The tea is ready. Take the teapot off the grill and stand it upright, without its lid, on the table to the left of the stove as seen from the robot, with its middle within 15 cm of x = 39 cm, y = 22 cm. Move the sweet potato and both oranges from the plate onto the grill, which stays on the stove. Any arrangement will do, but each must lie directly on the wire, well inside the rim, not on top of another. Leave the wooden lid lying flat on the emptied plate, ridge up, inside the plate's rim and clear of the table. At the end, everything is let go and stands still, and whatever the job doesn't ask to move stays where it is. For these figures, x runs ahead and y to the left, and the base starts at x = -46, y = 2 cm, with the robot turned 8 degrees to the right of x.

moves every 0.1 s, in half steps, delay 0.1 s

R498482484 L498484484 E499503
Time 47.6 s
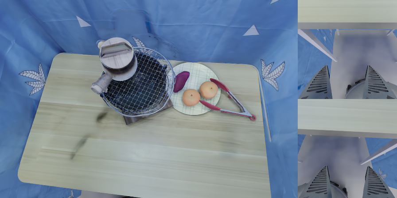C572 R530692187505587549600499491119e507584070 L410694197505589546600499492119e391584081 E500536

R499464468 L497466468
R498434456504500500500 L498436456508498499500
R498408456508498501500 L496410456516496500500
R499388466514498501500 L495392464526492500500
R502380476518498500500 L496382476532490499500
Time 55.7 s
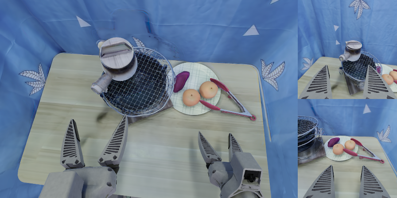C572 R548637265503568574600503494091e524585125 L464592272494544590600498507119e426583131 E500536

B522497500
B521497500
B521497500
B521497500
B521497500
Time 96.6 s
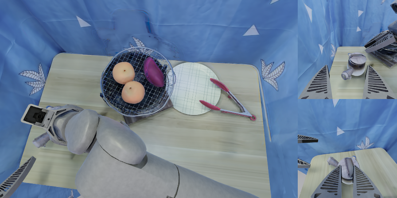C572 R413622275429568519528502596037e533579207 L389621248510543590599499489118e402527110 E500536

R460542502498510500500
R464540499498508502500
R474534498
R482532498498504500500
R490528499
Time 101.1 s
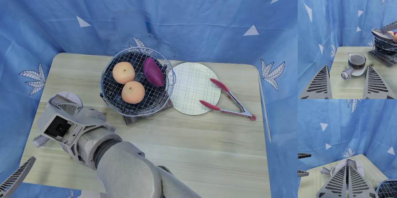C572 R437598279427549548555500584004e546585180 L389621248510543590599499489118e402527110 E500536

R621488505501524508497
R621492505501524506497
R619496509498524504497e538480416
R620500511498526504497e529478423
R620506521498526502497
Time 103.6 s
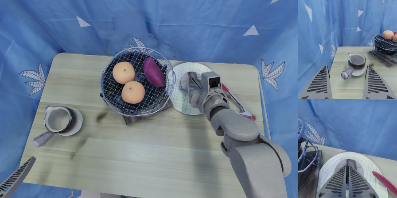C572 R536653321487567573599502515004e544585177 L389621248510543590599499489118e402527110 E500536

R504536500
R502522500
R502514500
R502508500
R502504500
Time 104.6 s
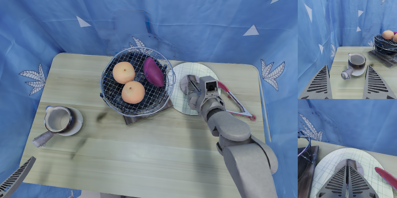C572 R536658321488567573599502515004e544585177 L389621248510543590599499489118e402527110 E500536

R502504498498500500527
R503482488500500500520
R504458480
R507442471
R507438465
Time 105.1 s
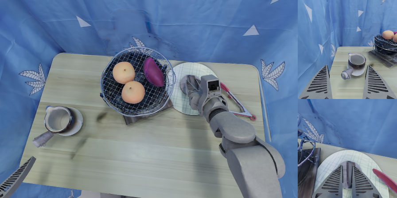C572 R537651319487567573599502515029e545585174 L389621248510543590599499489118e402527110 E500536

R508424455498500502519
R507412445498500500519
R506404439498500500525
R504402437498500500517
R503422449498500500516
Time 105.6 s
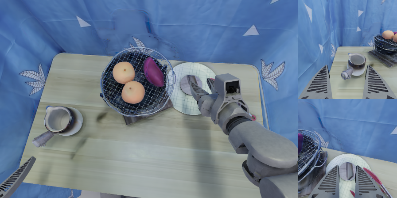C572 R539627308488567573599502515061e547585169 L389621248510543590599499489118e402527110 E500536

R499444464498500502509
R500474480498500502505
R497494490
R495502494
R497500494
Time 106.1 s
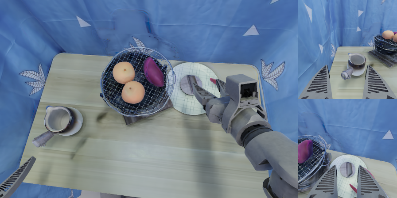C572 R540620304488567573599502515069e546585169 L389621248510543590599499489118e402527110 E500536

R497500494
R497502494
R498502496
hold
hold
hold
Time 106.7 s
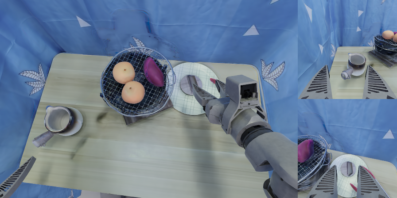C572 R539620303487568572599503515069e546585168 L389621248510543590599499489118e402527110 E500536

hold
hold
hold
hold
hold
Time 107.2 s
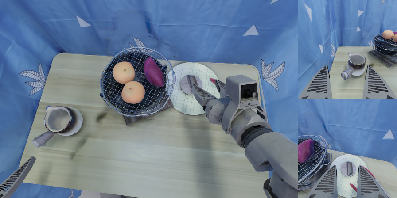C572 R539620303487568572599503515069e546585168 L389621248510543590599499489118e402527110 E500536

hold
hold
hold
hold
hold
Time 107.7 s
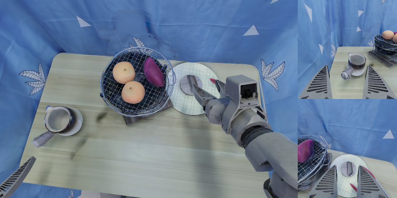C572 R539620303487568572599503515069e546585168 L389621248510543590599499489118e402527110 E500536

done
